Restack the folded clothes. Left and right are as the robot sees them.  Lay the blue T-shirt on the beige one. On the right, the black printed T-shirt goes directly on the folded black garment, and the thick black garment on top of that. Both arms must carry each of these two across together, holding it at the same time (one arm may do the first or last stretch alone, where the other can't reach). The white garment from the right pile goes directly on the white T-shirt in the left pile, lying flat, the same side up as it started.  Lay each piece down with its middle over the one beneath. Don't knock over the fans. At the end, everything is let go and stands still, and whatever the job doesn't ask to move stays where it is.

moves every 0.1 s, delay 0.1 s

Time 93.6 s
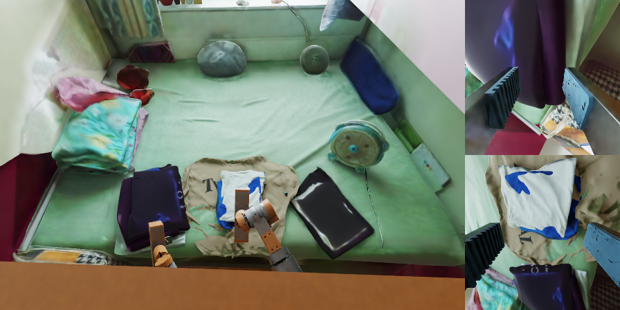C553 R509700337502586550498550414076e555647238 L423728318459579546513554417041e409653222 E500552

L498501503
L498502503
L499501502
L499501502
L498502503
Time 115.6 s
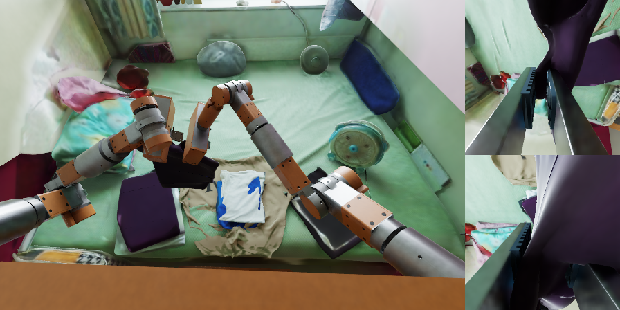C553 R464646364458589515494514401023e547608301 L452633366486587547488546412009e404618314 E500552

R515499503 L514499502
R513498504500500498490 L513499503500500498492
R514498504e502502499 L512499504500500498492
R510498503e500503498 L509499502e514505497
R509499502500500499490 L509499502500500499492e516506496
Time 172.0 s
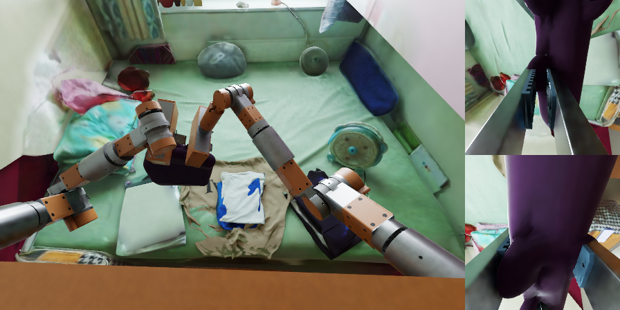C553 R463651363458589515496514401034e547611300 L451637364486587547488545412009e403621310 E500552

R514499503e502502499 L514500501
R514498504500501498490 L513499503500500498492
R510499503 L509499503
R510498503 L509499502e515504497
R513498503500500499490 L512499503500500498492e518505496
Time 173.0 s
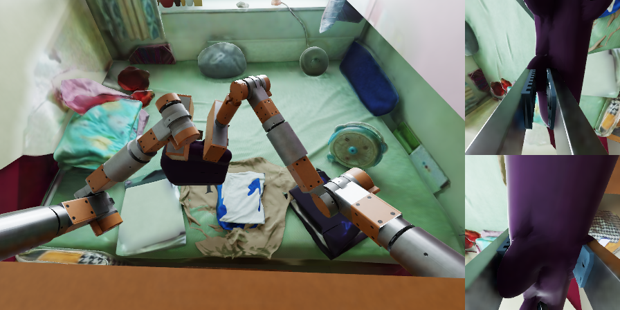C553 R478649365464592515497515401034e553612302 L465637366492588546492546411009e418623308 E500552

R509499502499501499490 L509499502e513503496
R510499503 L510499502500500498492e514503495
R513498504500500498490 L513500502
R515499504 L513500503500499498492
R514498504500501498490 L513499503
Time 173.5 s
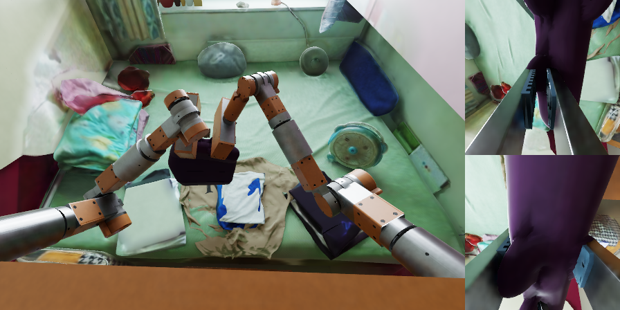C553 R483648366467593514498514401034e555613302 L470636367494589546493546411009e423623307 E500552

R514498504e501501499 L513499503500500498492
R514498504500501498490e500502499 L513498503
R514499503 L512499503500500498492
R510499503 L509499502e511501497
R511499503500500498490 L509499502e512501497
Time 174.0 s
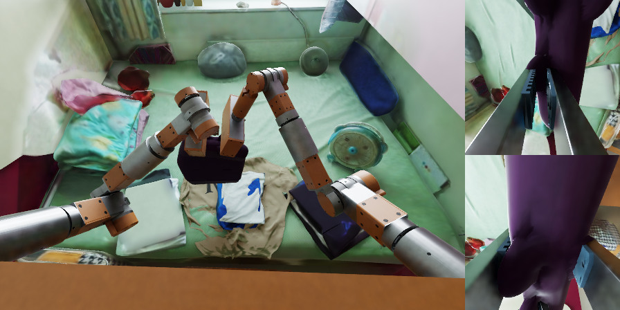C553 R490647368469594514498514401034e557613303 L476636369497589546494546411009e427622307 E500552

R513499503 L512500503500500498492
R514499504500501498490 L513499503
R514498504e500501499 L513499503500500498492
R515498504500500498490e500501499 L513499503
R513499503 L512500503500500499492
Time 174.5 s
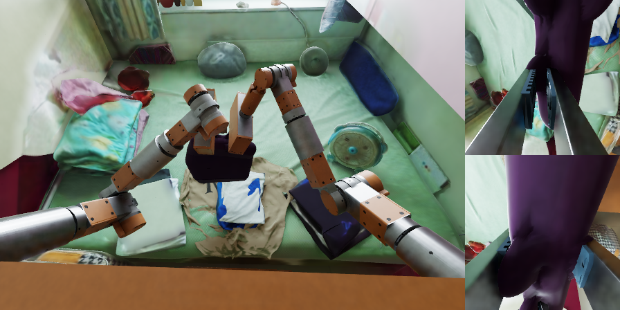C553 R498647369473595514499514401034e559614304 L484636370500589546496546411009e433621307 E500552

R513498503500501498490 L513499503500500498492
R511499503 L509499502
R511499503 L509500502
R513499503500500498490 L512500503500500498492
R514499504e501500500 L513499503
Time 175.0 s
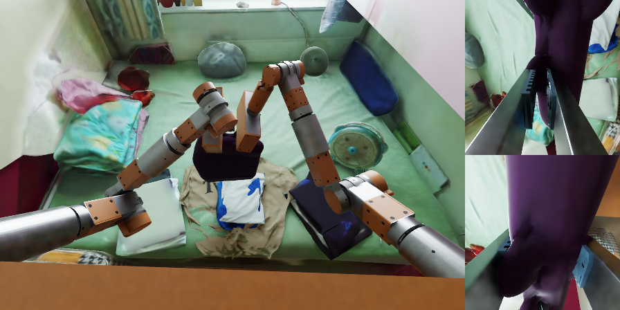C553 R504646371475596514499514401034e561614304 L489635372502589546498546411009e436620307 E500552

R514499504500501498490e500500500 L513499503500500498492
R513499503 L512500503
R514498504500501498490 L513500503499500498492
R515499504 L513499503
R510499503 L509499502
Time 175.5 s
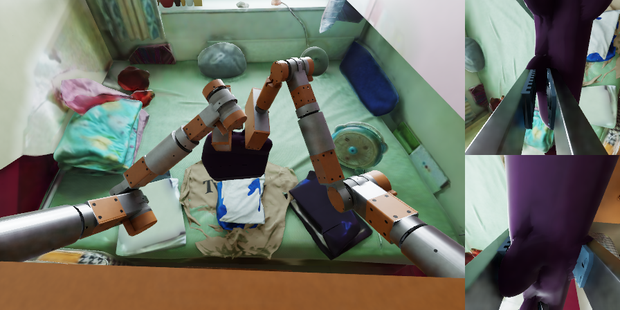C553 R511645372479597514499514401034e563614305 L496635373505589545499546411009e440618307 E500552

R510499503500500498490 L509500502500500499492
R513499503e500499500 L512500503500500498492
R515499504500501498490e500501500 L513500503
R513499503 L512500503500500498492
R514499503500501498490 L513500503
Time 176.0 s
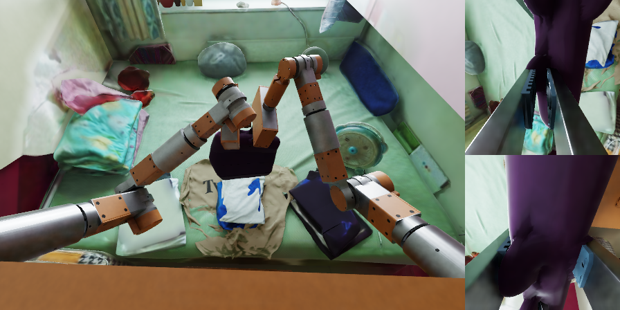C553 R517645373481597514500514401034e565614306 L502635374508589546500546411009e444616307 E500552

R515499504 L513500503500500498492
R514499504500500498490 L513500503
R510499503 L509500502500500499492
R510499503 L509500502500500498492
R513499503500501498490 L511500503e501494504
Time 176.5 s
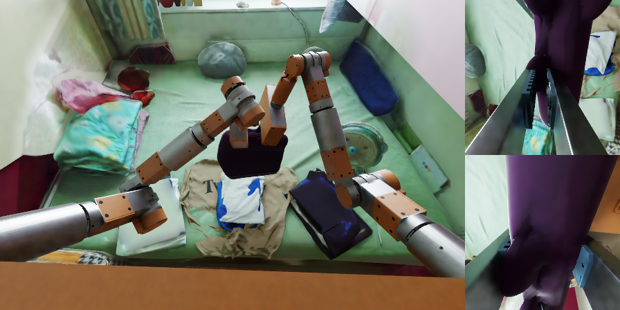C553 R524644375484598514500514401034e568614307 L509635376511588546502546411009e447614307 E500552

R515499504e500499500 L512500503500499498492e501492506
R514499504500501498490e500500500 L513499504
R513499503 L513499503500500499492
R515499504500500498490 L513499503500500498492
R514499504 L513500503
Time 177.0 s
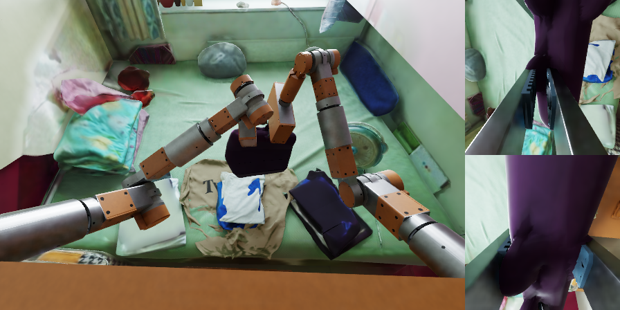C553 R532644376488598514501514401033e570613308 L516635377513588546504546411009e449610308 E500552

R510499503 L509500502500500499492
R511499503500501498490 L509500502500500498492e499494505
R513498503e500499501 L512500503e500492505
R514498503500501498490e500500500 L512499504500500499492
R514499503 L512500503500500498492
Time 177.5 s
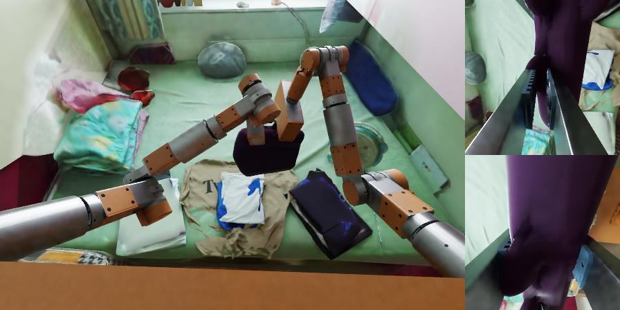C553 R538643378491599514501514401033e572613308 L522635379516588546505546411009e451608309 E500552

R514499504500500498490 L513500503
R514499504 L512500503500500498492
R513498504500501498490 L511499503
R511499503 L510500502500500499492e502492504
R510499502 L509500502e500492505
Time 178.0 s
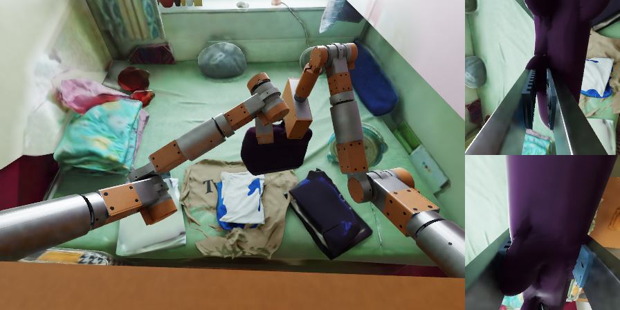C553 R544643379494599513502513401033e575612309 L528635380518587546506545411009e454605309 E500552

R509500502500501499490 L508500503500500499492
R509499503e498500500 L508499502
R508499502500500499490e497500499 L507500502500499499492
R506499501 L506500502
R506500502500501499490 L506500501500500499493
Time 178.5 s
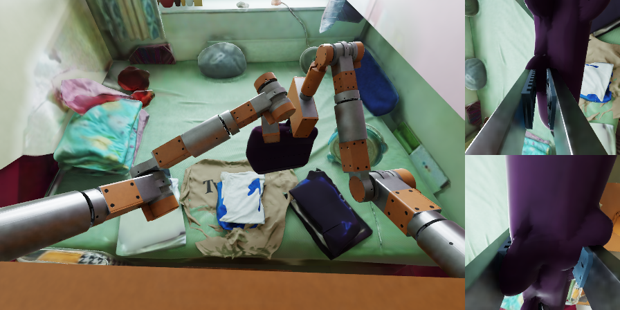C553 R549642380495599513502513401033e576612310 L532635381520587546507545411009e456602310 E500552

R506500502 L505500501
R505499501 L504500501e499495504
R505499501500500499490 L504500501499500499492e498495504
R505500502 L503500501
R504500501 L503500501
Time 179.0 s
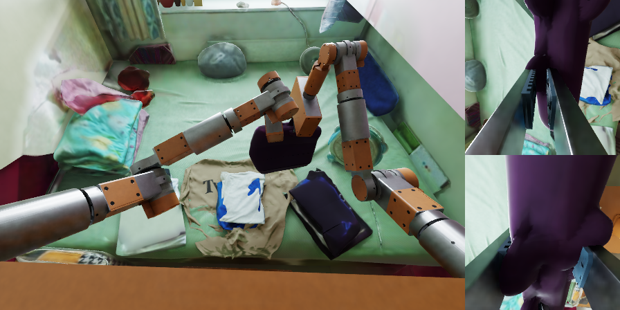C553 R551642381497599513502513401033e577612310 L535635381521587545507545411009e457600311 E500552

R504500501e495501498 L503500501
R503499501e494500498 L502500500
R501499500 L502500500500500499493
R503500501500501499490 L503500501
R504500501 L503500501
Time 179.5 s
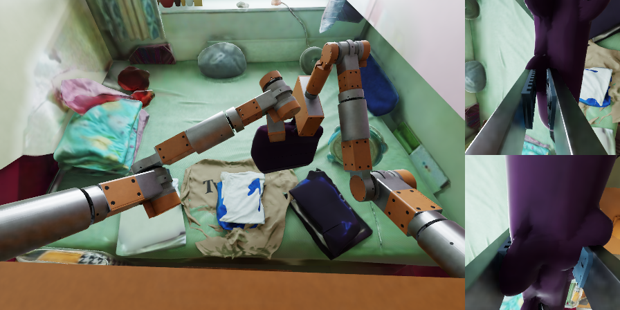C553 R553642381497599513502513401033e576612310 L536635382522586545508545411009e457599311 E500552

R504500501 L503500501
R504499502 L503500501
R504499501 L503500501
R504500501500500499490 L503500501
R503500501e495500499 L503500500500500499493
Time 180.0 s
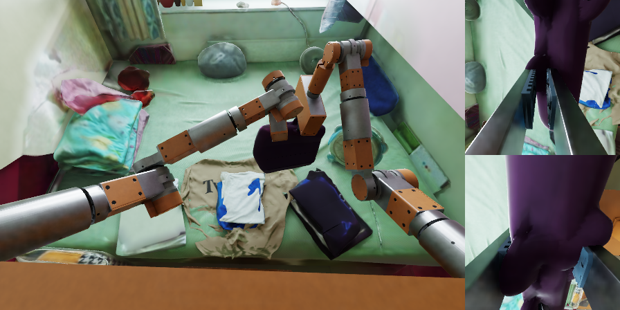C553 R555642381498599513502513401033e577612310 L538635382522586545508545411009e458598311 E500552

Re495501498 Le496499503
Le496498503
hold
hold
hold
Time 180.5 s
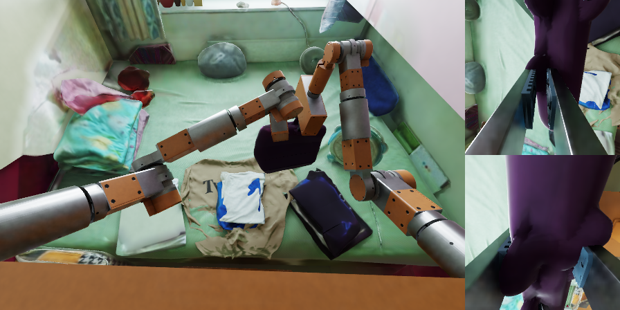C553 R555642381498599513502513401033e576612310 L538635382523586545508545411009e458598311 E500552

L499500500500500500509
hold
hold
R500500500500500500470
R500500500500500500470
R500500500500500500470
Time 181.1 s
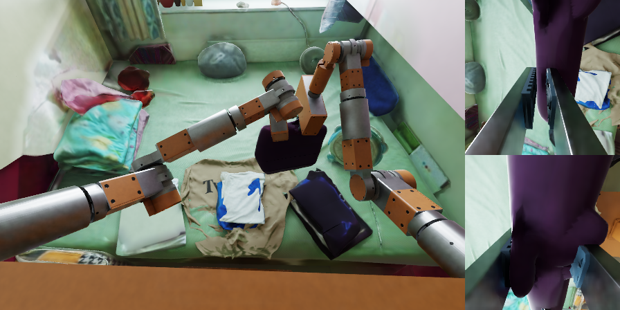C553 R556642382500599513501513401031e576612310 L538635382523586545508544411009e458598311 E500552

L500500500500500500514
L500500500500500500512
L501500500500500500505
hold
hold
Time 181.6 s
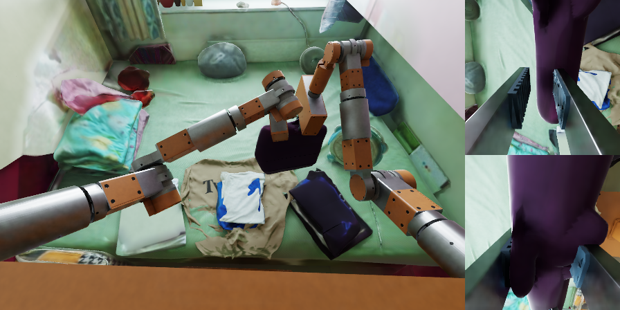C553 R556642382500599513501513401031e576612310 L538635382523586545508544411021e458598311 E500552

hold
L499495498500500500510
L497491495500500500510
L494478488500500500509
L491466482500500500505
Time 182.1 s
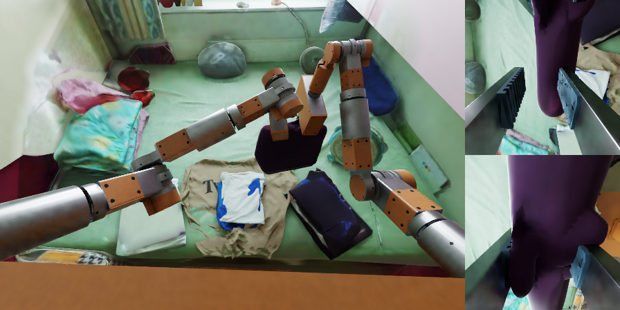C553 R556642382500599513501513401031e576612310 L536628378522587545507544411034e457597312 E500552

L494469484
L496476488
L498488495
L500497500
hold
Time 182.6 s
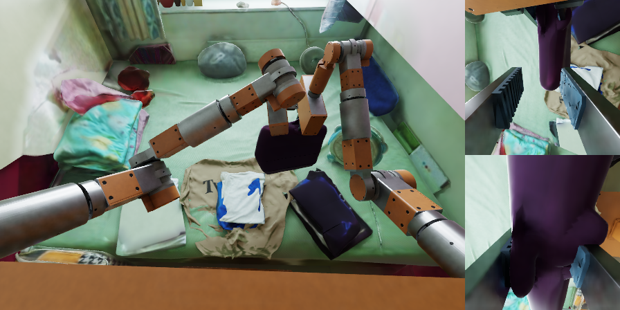C553 R556642382500599513501513401031e576612310 L534619374522586545507545411035e457596313 E500552

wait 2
R500499501e500500500
R501495505502498502490e498499500
R502490511504496503490e497498500
R503487515505496505490e496495502
R505484518506495506490e494494502
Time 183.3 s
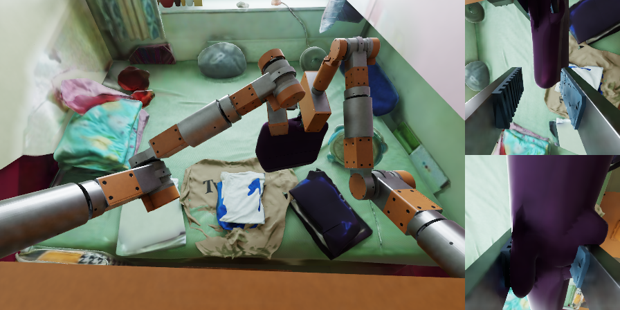C553 R557638386495598518504518402031e575611310 L534619374522586545507545411035e457596313 E500552

R509481522508493507490e493492503
R512480524509493507490e493491503
R516480524509493506490e492490504
R520482524510493506490e492489504
R523486523510493506490e492489503
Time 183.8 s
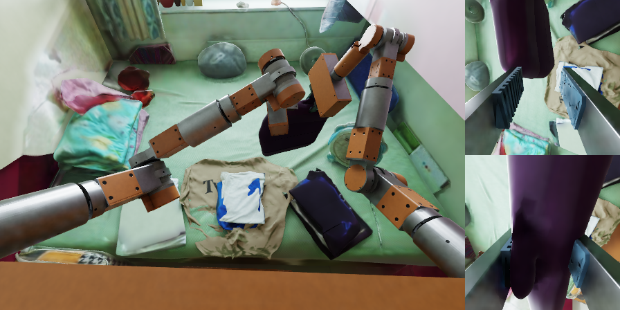C553 R566628399481592533515536408031e571606312 L534619374522586545507545411035e457596313 E500552

R526493520509494505490e492489503
R529498517509494504490e492489503
R529504513508494503490e492490503
R528511510507495502490e493490502
R526517506506494501490e493491502
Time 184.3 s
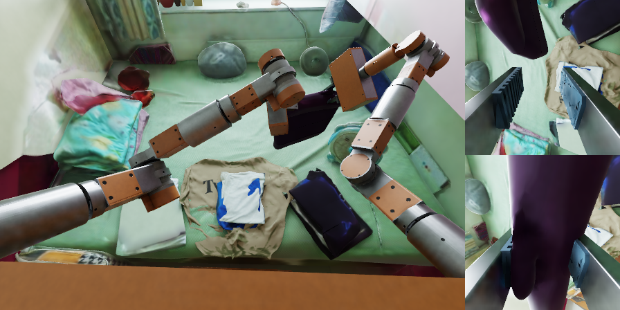C553 R582629407472585544524551417031e567601313 L534619374522586545507545411035e457596313 E500552

R524523502505494501490e494491502
R520526499504495501490e494492502
R515529495503495500490e495493501
R511531493502495500490e495493501
R506529492501495500490e497494502
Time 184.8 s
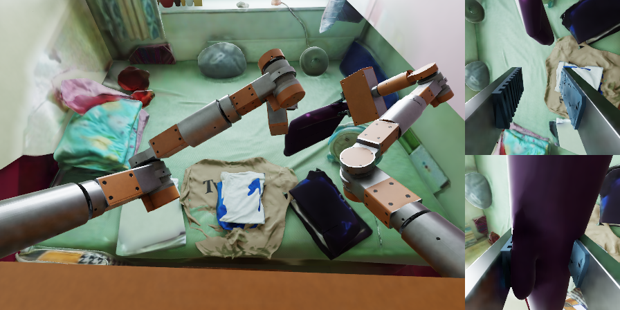C553 R593645404467582547534557425031e564597314 L534619374522586545507545411035e457596313 E500552

R503525491500495500490e498495501
R501521492500496500490e499496501
R500515495500497501490e499497501
R499509497e500498501
R499503499e499499500
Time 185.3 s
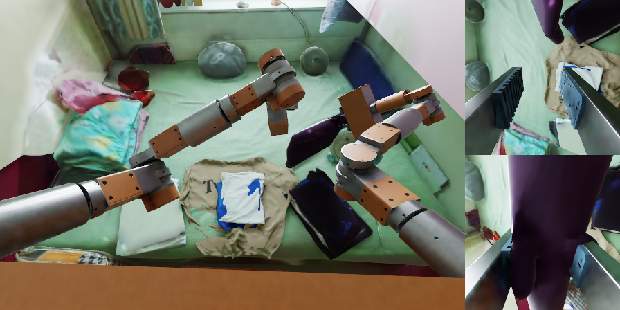C553 R594654401464582545537557426031e563595315 L534619374522586545507545411035e457596313 E500552

hold
hold
hold
hold
hold
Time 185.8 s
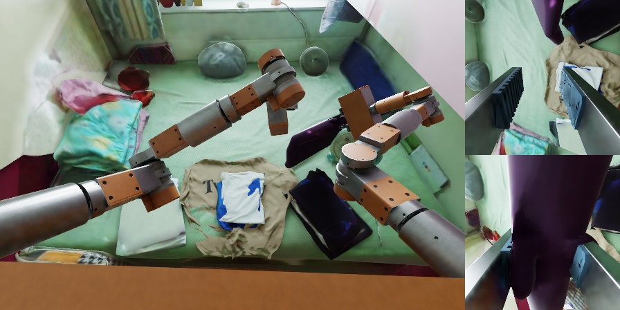C553 R594654401464582545538557427031e564597314 L534619374522586545507545411035e457596313 E500552

R501505498
R503511497
R503512496e506519493
R503511494e507523491
R506513491
R506512491500499499490
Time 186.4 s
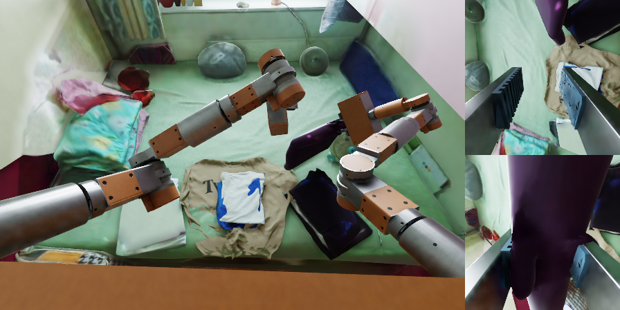C553 R595660398464582545538557427031e565603311 L534619374522586545507545411035e457596313 E500552

R505511492
R505511492e505518491
R505511492e507520490
R505510493
R505507492
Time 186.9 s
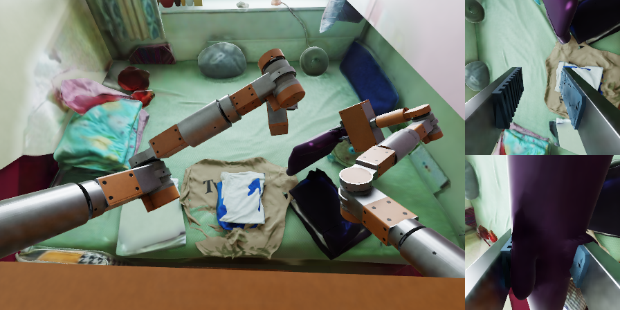C553 R597664395464582545539557427031e567609308 L534619374522586545507545411035e457596313 E500552

R506506490
R506507489
R506507489e504514491
R506507489e505516490
R507509488
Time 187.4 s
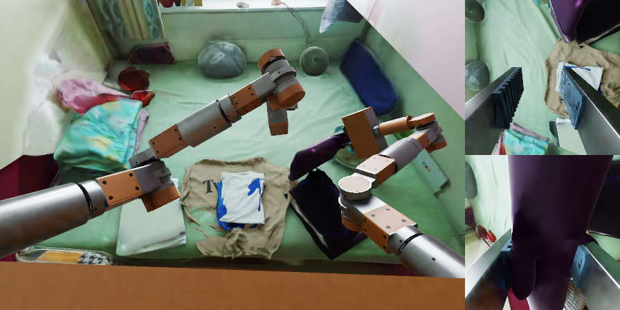C553 R600668389464582545539557427031e568614305 L534619374522586545507545411035e457596313 E500552

R506508488
R504505492
R505505492
R506506490
R506508489
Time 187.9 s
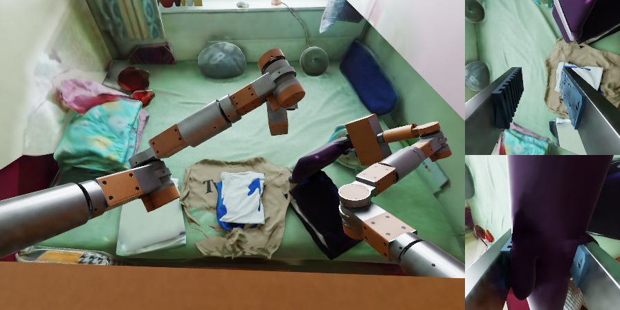C553 R603671384464582545539557427031e568617303 L534619374522586545507545411035e457596313 E500552

R506508490
R506508489
R506507489
R506508489
R505506491
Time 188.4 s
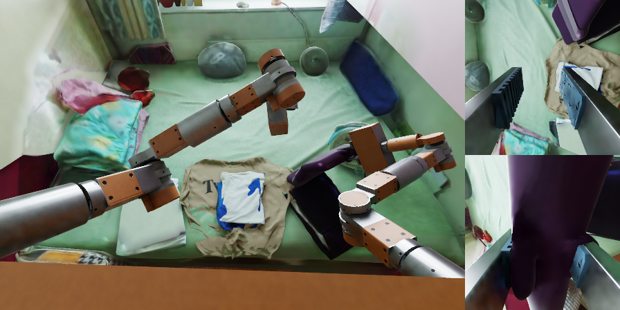C553 R605674379464582545538557427031e569620300 L534619374522586545507545411035e457596313 E500552

R505506491
R505507491
R506508489
R506508489
R507508489
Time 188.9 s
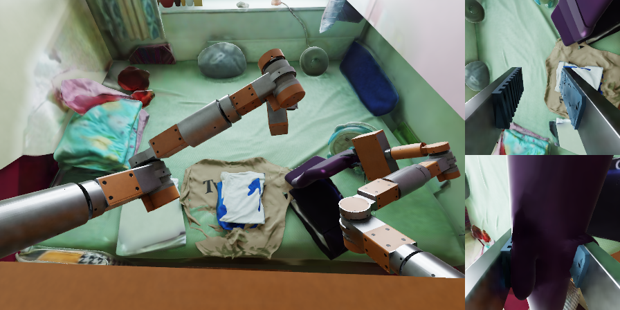C553 R608678374464582545538557427031e569623298 L534619374522586545507545411035e457596313 E500552

R506508489501500500490
R506509488
R505507491
R505507492
R505508491
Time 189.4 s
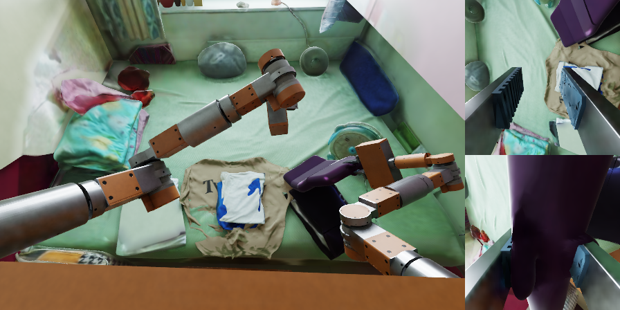C553 R610681369464581546538558428031e570626295 L534619374522586545507545411035e457596313 E500552

R506509489
R506509489
R506509490501500500490
R506509490
R506509489
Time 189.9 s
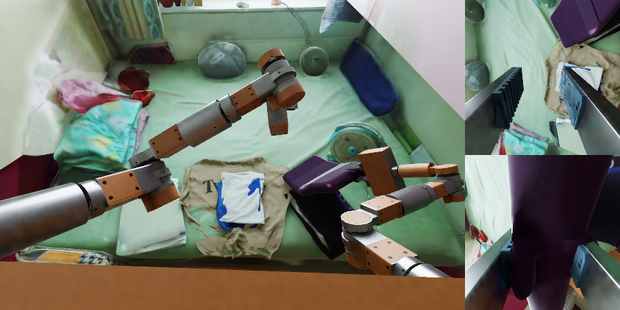C553 R613686364464581546538558428031e572629292 L534619374522586545507545411035e457596313 E500552

R504507492
R504508492
R505509491501500501490
R506510491
R506511490
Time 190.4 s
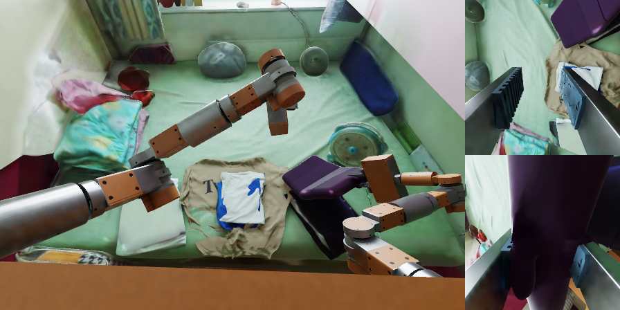C553 R616690359463580547537559429031e573632289 L534619374522586545507545411035e457596313 E500552

R506510491
R505510491
R505510490501499500490
R504508492
R505509493
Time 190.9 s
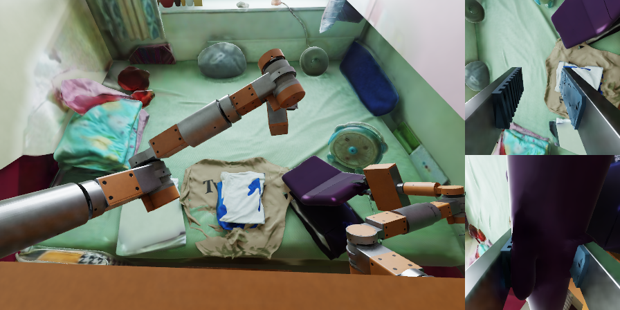C553 R618695355463580548538560429031e575635286 L534619374522586545507545411035e457596313 E500552

R505510492500500501490
R506511491
R506511491
R505511492501499500490
R505511492
